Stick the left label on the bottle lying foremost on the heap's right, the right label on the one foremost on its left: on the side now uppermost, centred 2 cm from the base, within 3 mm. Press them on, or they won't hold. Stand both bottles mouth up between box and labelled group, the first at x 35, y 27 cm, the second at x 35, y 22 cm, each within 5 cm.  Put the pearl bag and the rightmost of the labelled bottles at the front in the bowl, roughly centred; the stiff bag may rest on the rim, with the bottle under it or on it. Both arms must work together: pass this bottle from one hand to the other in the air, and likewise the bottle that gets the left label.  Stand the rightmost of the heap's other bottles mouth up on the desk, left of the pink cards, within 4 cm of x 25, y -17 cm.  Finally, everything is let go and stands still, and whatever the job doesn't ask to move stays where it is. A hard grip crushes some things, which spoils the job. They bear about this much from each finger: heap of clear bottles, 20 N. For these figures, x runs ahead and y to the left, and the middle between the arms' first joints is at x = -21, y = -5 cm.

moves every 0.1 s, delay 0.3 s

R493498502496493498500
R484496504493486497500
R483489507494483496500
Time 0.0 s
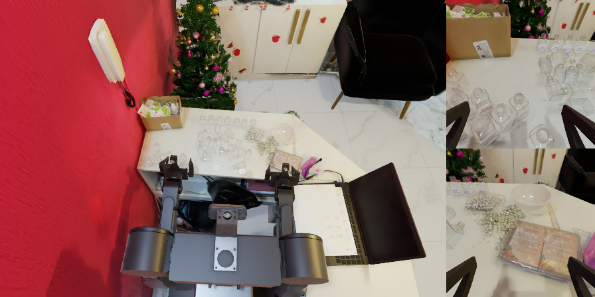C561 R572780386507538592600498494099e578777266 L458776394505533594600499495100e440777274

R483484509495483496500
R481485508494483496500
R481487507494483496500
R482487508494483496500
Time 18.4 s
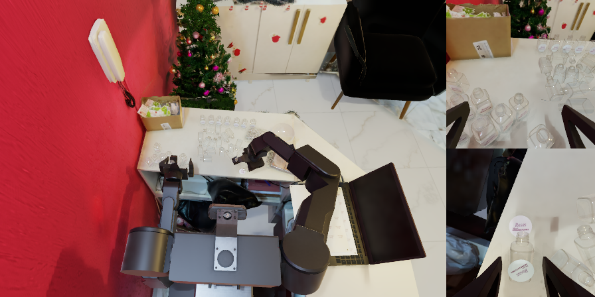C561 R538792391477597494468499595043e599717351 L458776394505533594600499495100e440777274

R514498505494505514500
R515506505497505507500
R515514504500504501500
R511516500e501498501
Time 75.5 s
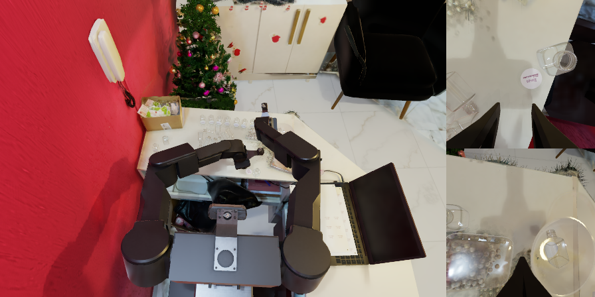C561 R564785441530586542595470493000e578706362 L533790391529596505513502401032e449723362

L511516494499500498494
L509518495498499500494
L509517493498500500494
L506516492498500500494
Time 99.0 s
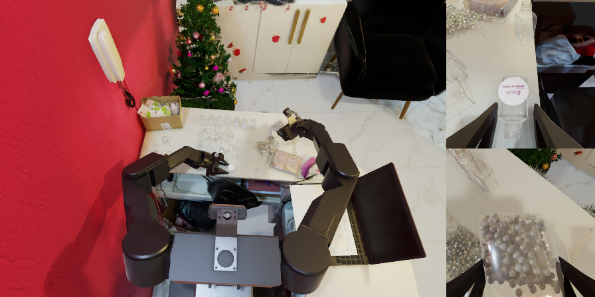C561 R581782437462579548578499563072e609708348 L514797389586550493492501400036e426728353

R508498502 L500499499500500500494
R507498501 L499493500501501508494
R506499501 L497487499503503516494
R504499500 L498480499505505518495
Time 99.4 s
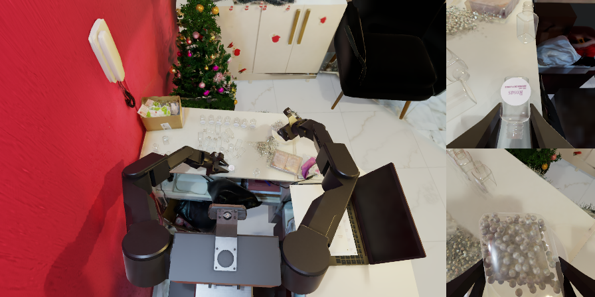C561 R581781437462579548578499562072e609708347 L514797389586550494492501400027e426728354

L496475501505504517500
L498474501505505517507
L499474500505505517500
L500474500505505517500
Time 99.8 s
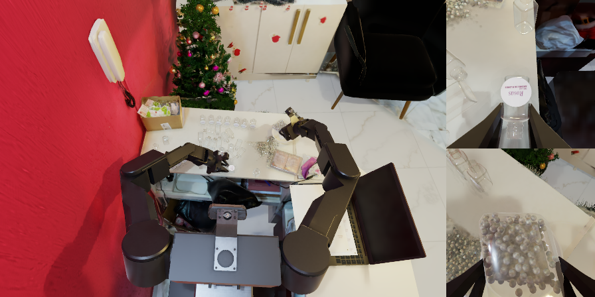C561 R583781437463579549579499561072e609708347 L513794389571570494491502400026e425724355

L500475499505506517500
L500475500505506517500
L503475500505505517500e511479511
L503476499505506517500e513480511
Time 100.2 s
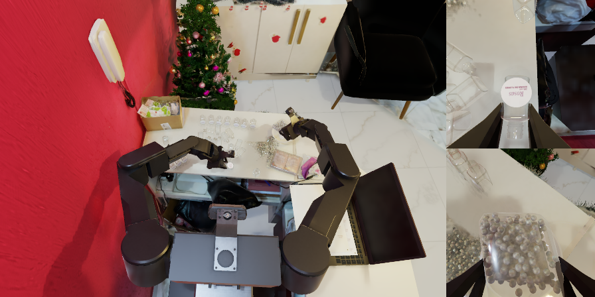C561 R583781437463579549579499561072e609708347 L510787390550587496486504401026e425716359

L502476499504506516500
L489477509506505517500
L478481515506505518500
L469488517504503516500
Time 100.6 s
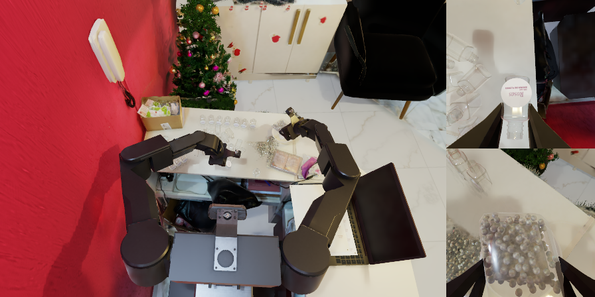C561 R583781437463579549579499561072e609708347 L508780390526597499480504402026e429708362

L467492519504502514500
L464494522503501514500
L462493523503501514500
L461492526504500513500
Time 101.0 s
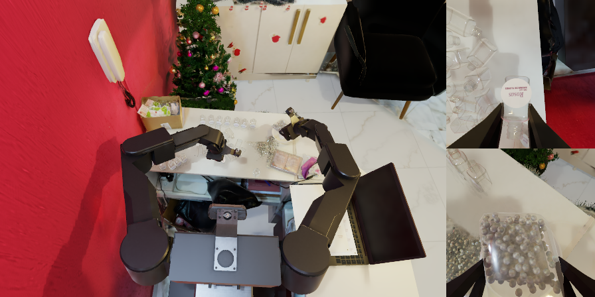C561 R583781437463579549579500561072e609708347 L499776394505600504473505404026e431701365

L461491525505500513500
L460492525505500514500
L460492524504500514500
L459491524504500514500
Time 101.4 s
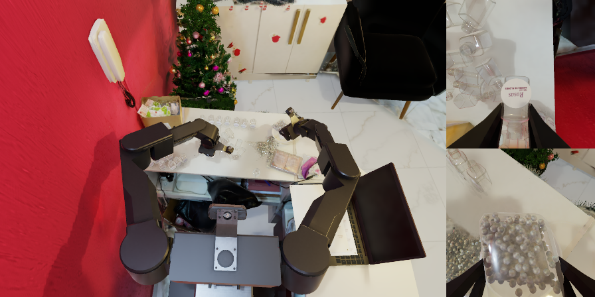C561 R583781437463579549579500561072e609708347 L487775401489599507470504405026e432696365

L459490524504500514500
L460490524504500514500
L460490525504500514500
L464496524504500512500
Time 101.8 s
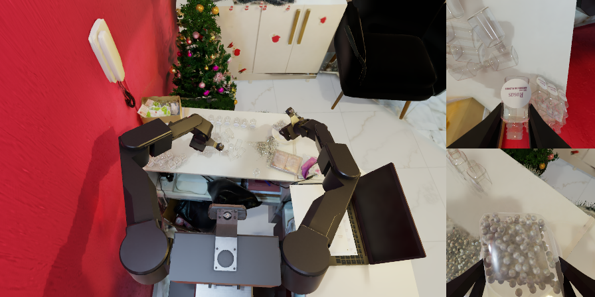C561 R583781437463579549579500561072e609708347 L473774408472595512467502406026e433693366

L466502523504500509500
L468505519502499507500
L478504511501498505500
L485509507501499503500
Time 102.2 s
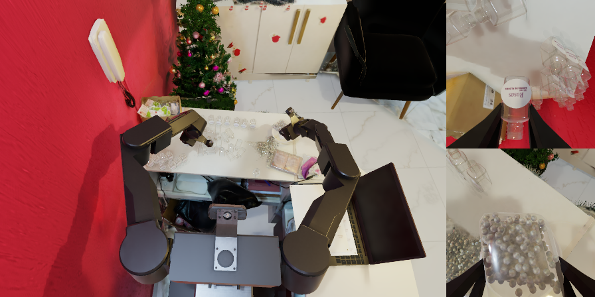C561 R583781437463579549579500561072e609708347 L459774417458589518464501407026e435692366

L488515505
L488516503
L487512503
L489508504
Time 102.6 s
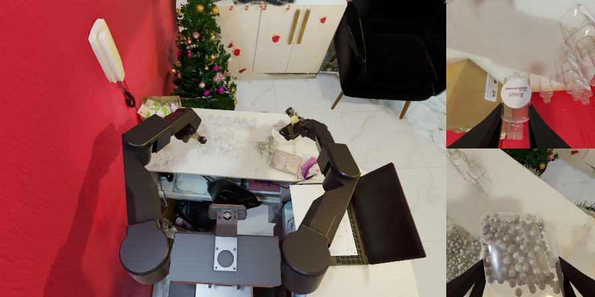C561 R583781437463579549579500561072e609708347 L453777422455587519464502407026e436693367

L491507503
L492507502
L493507501
L492507501
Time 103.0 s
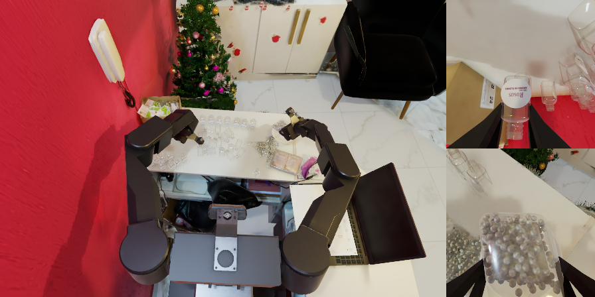C561 R583781437463579549579500561072e609708347 L450781423455587519465502406026e437695367

L492506502
L494504501
L496502501
L497501500
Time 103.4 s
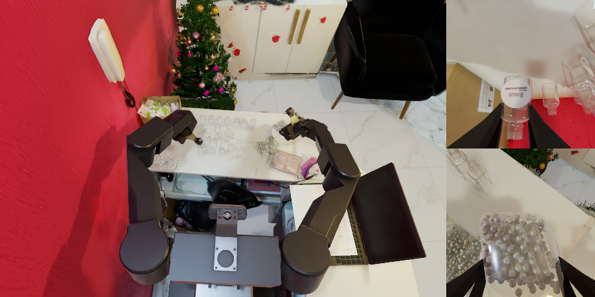C561 R583781437463579549579500561072e609708347 L449783424455587518465502406026e438696367

L497501500
L497501500
L497501500
L498500500
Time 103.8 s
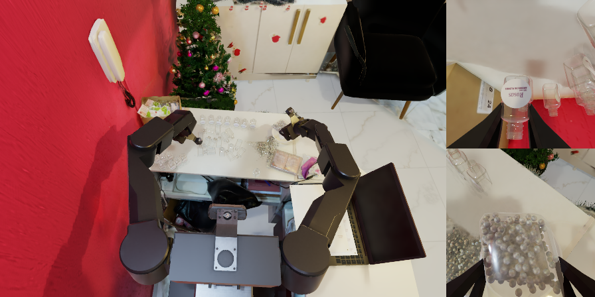C561 R583781437463579549579500561072e609708347 L448783424455587518465502406026e439696367

hold
hold
hold
R500509500 L500510500
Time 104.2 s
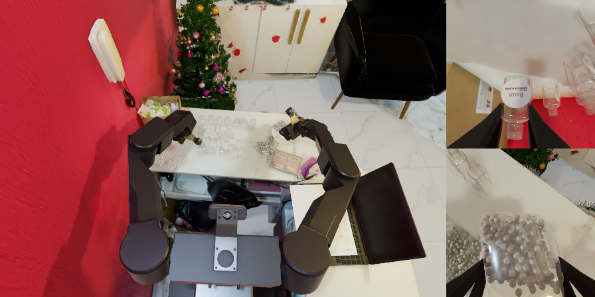C561 R583781437463579549579500561072e609708347 L448783424454587518465501406026e440697367

R500518500 L500520500
R500522500 L500522498
R496519500 L499516498
R490512501 L498507501
R492509502 L497505502
R494507501500498498514 L499505501
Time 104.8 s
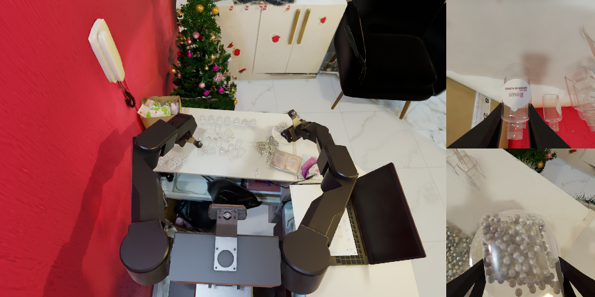C561 R585786437462578550580501559072e608710348 L448791424454587518464500407026e442700367

R494506500499499498513 L500505499
R493504500499498498509 L500502500500500501521
R492503500 L499500500500500501521
R492503500 L499500500500500500514
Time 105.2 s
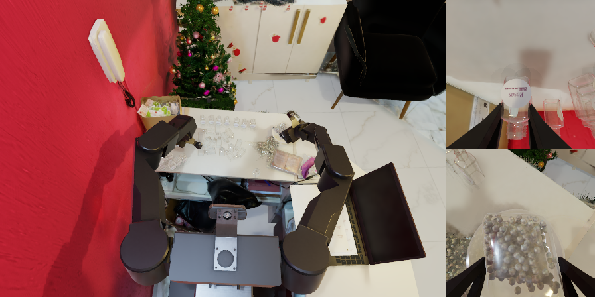C561 R585787438463578550580500560083e606711349 L448792424454587518465501406026e443702367

R492503501
R492502501
R496501501
hold
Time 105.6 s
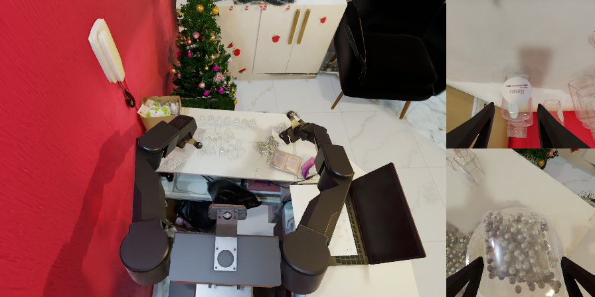C561 R584788437463579549580500561083e605711349 L448792424454587518465501406046e444702367

R504487498 L505480498
R505474496 L512460496
R502461491 L525449495501501497500
R502452491503500503500 L530442498503501497500
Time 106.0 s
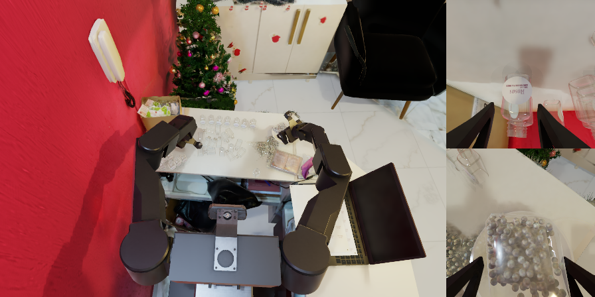C561 R583789437464580548579499561083e607710348 L447791423450585517466499406046e442700367

R494450481503499503500 L537451491502503497500
R487452470502497503500 L539458485502503498500e493476499
R485467476502496503500e528495476 L526472492502503498500
R489481490502497503500e512501488 L510483500502504499500
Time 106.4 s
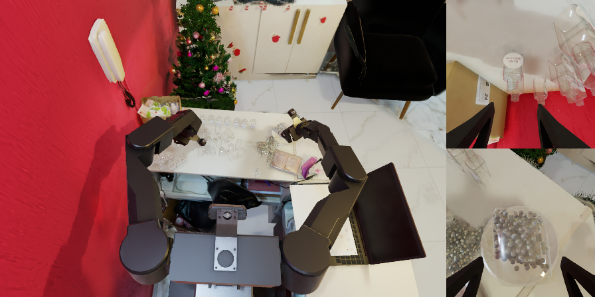C561 R586777433467581548581498558083e616706342 L456775418451586515467498405046e437694367

R493492499501499502500 L499493503
R495502495 L498494503
R495501497 L499493503
R494499497 L498494503
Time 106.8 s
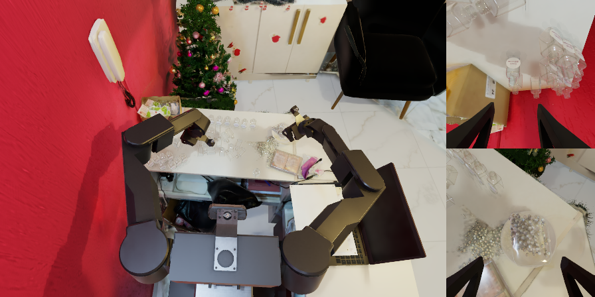C561 R584767428464579550580499560083e624703336 L463769415453587517465499406046e436690367

R496500497 L499494503
R498500498 L500495502
L501497501
L501498500
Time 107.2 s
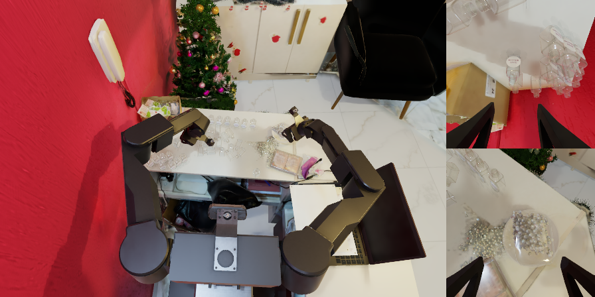C561 R583768427463579549579499561083e624703335 L462769415453587517465500406046e436689367

hold
hold
hold
hold
hold
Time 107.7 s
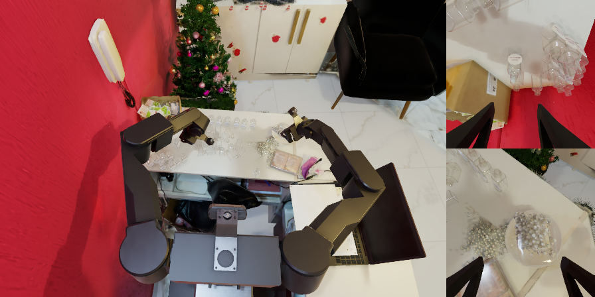C561 R583768427463579549579499561083e624703335 L462768416453586518465500406046e435689367

hold
hold
hold
hold
